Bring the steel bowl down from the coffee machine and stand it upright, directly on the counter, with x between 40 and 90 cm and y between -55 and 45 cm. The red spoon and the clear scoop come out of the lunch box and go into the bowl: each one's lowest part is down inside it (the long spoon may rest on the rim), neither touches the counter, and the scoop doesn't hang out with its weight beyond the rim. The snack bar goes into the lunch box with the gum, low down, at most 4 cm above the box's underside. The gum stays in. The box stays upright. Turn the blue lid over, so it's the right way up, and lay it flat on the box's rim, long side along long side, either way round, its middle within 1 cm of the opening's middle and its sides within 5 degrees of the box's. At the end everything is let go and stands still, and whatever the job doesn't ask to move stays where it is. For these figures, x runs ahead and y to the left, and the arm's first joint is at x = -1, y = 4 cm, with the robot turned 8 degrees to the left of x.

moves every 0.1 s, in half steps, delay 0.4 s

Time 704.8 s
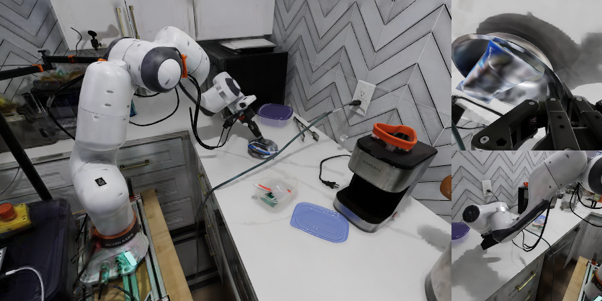C535 R541640465555577467509533594010e448534397

R504488498
R504488498
R504488498
R504490498
R504494498
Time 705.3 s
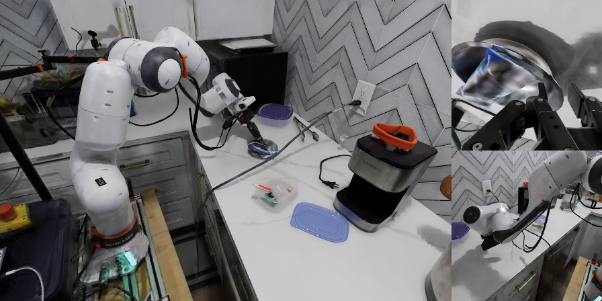C535 R541641465555577468510533594031e448534397

R503496496
hold
hold
R494486505
R486476512
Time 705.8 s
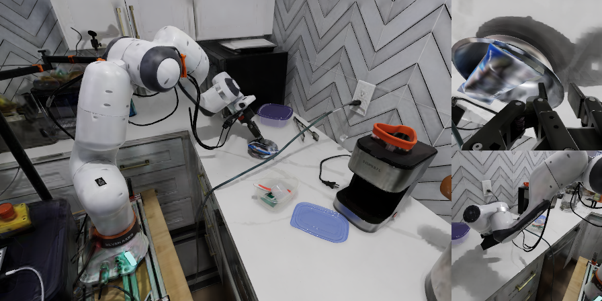C535 R541640465555577468510532594031e447534396

R473456518502500504500
R463444519505504504500
R464448500514516515506
R473458482523528524506
R487470462532538531510
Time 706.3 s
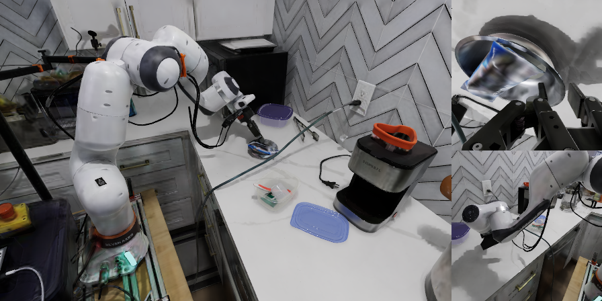C535 R540638465556576467510533594031e447534396

R501480450538544535506
R506486445541546537510
R508488449545546535506
R508488453547546535510
R508486458547548535506
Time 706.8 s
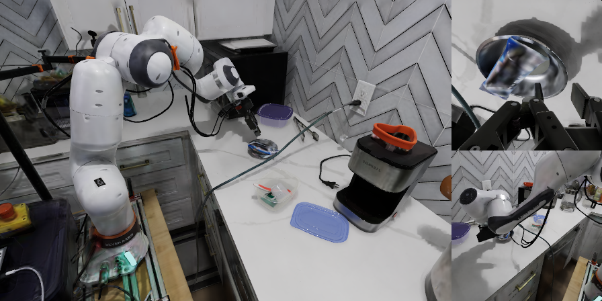C535 R535629464543585469521524595040e443530392

R509486460549548534510
R510486459548548532506
R508504471536534522505
R505524484522522513500
R497528499514512506500
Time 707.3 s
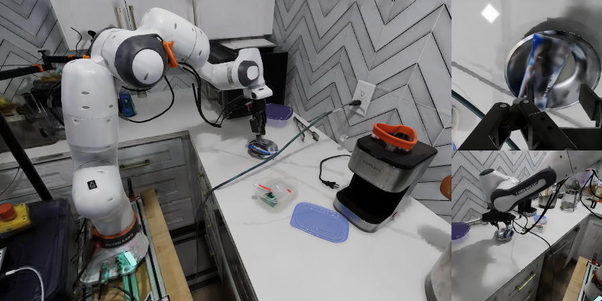C535 R536626453514597483546509588055e444527385

R496526509510506502500
R499518512509504500500
R503512510507504501500
R504508512507504501500
R504508512507504501500
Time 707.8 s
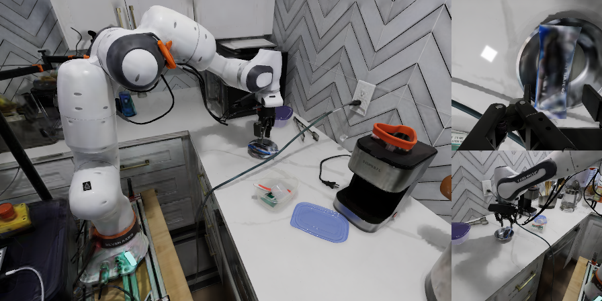C535 R538627447500600497560503580060e444526380

R505508509506504499500
R505508504
R504506500
hold
hold
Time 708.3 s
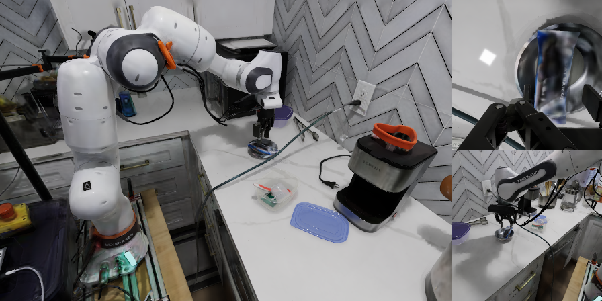C535 R537628448499600499561501580060e444526380

hold
hold
hold
hold
hold
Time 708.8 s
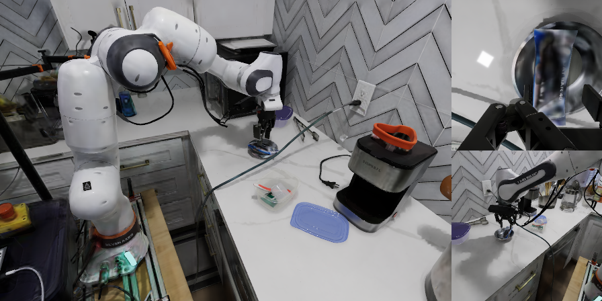C535 R538629448500600500561500579060e445527380

hold
R503514496500504500500
R504530495500508500500
R503546496500508500500
R501556497500508500500
R498552501500506500500
R498544501
R498526501
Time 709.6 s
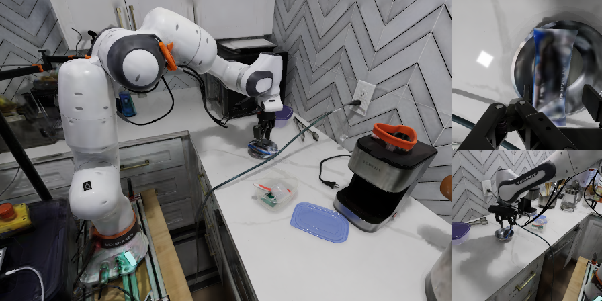C535 R538630448500600500562500579060e445527381

R497514499
R499504498
hold
R499502498497504499460
R499502498497504499460
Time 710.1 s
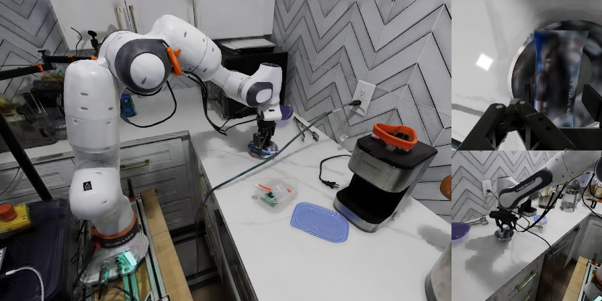C535 R538638448499600501563500578060e448528382

R499502498497504499460
R499502498497502499460
R500502496497500499460
R500502496497500499460
R500502496497500499460
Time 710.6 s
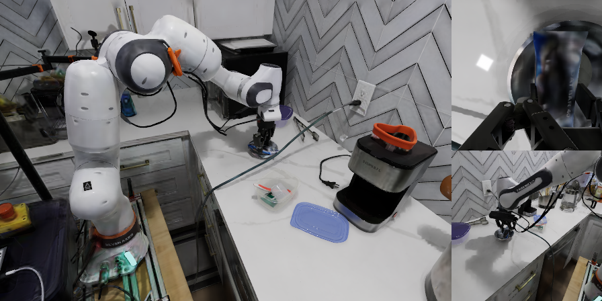C535 R538639448499600501564500577046e448528382

hold
hold
hold
hold
hold
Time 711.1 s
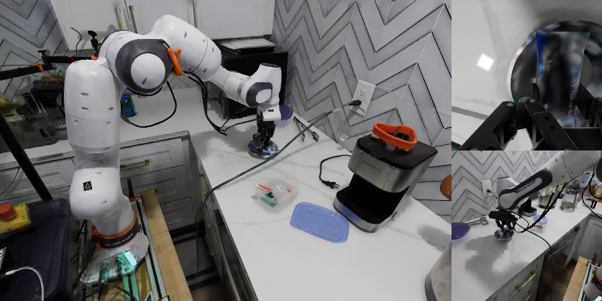C535 R538639448500600501565500576044e448528382

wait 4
R499482498
R499462498
R493432495500494500490
R487402493500488500490
R469406482502468499490
R452424471503450501490
R430454459503436501490
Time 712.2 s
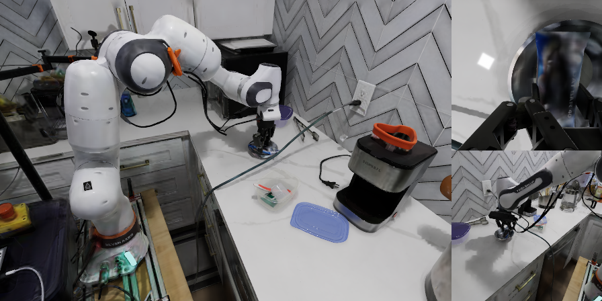C535 R538638447500600500565500576044e447528382

R415476451504428503490
R407488449505424504490
R408490452508422503490
R411488453509422500490
R414488454511420499490
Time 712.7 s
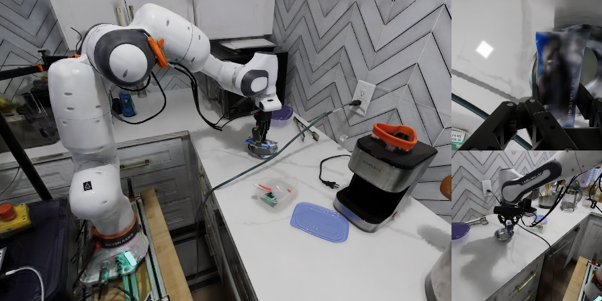C535 R533628442501600497546502589044e439524378

R416488453510420497490
R417486452510420497490
R420488453510422497490
R422490457510424497490
R438510471512440496490
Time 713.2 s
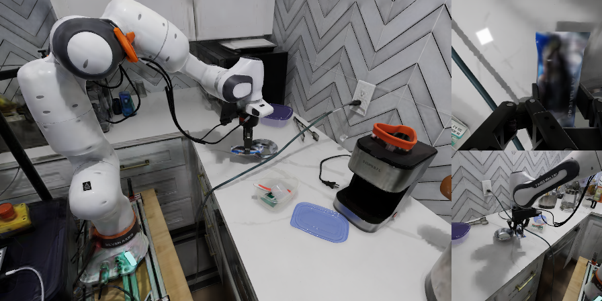C535 R518630432498600496501504600044e426519373

R454528485512456496490
R475542499512474496490
R488548508510484497490
R501538515510490497490
R507528519510492497490
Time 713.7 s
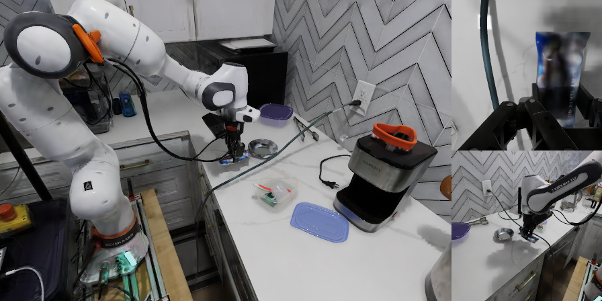C535 R504633422498600495459503591044e413517367

R511512521510494497490
R511500521508494498490
R510496520508496498490
R510496520508496498490
R510496520508496498490
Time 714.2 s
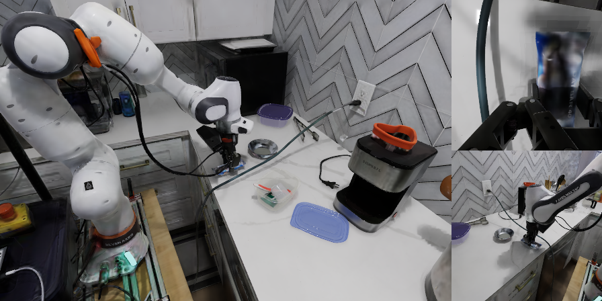C535 R501642420499600496453503588044e413517366

R510496520508496498490
R507496519507496501490
R505496513504496500490
R505496509
R505496506
R505496504
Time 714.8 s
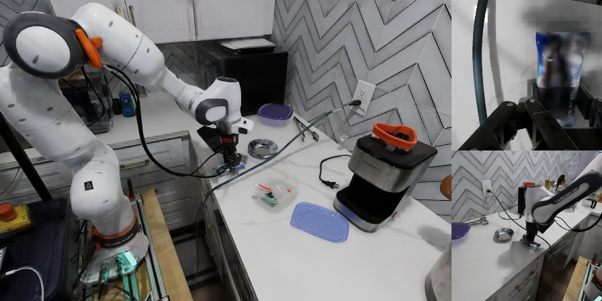C535 R502642421500600498452502588044e413517367

R504496503
R502496504
hold
hold
hold
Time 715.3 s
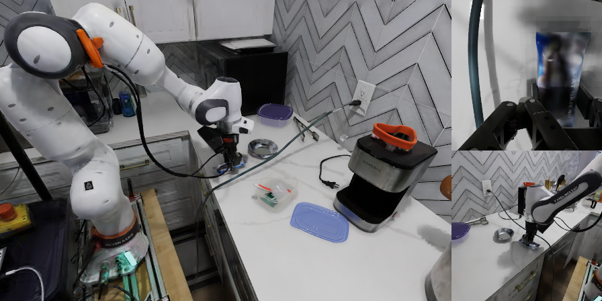C535 R502642422500600500451500587044e413517367

hold
R497500499499502503516
R498500496499502503516
R498500496499502503516
R498500496498500501510
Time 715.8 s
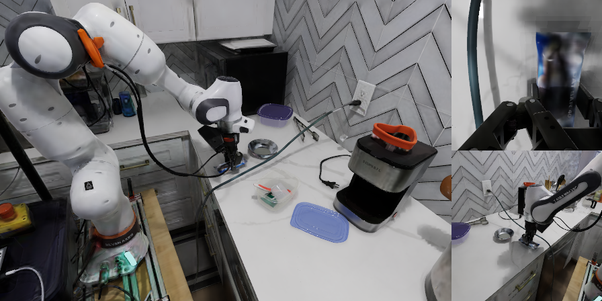C535 R502641423501600500451500587044e414517367

R498500496
hold
hold
hold
hold
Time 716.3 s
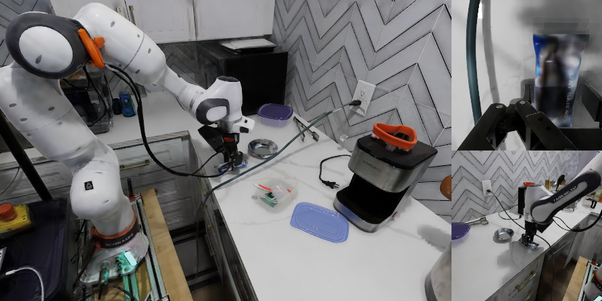C535 R502641423500600500451500587060e414517367

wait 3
R501482497
R501462497
R506430490
R511402481
R530394444501494497492
R548398413501488497492
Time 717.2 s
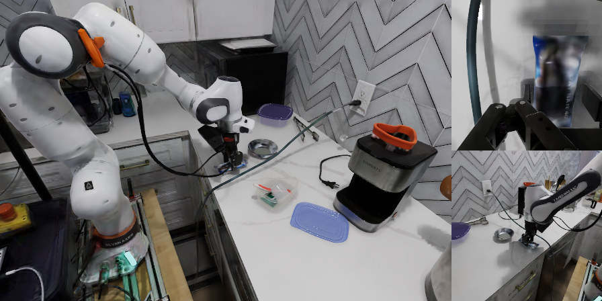C535 R502641423499600500451500587060e413517367

R565414380501484497488
R576430363501482497494
R584450356500484500490
R586464355500484500495
R589480356500484500493
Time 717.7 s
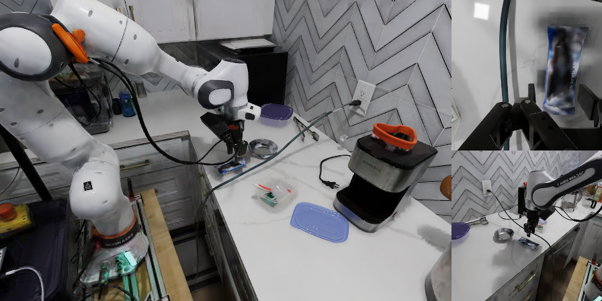C535 R507626417499600500449500586051e408517364

R592490359498486501500
R595500360498486501494
R598504361496486502500
R574522402496490502500
R549536442496492502500
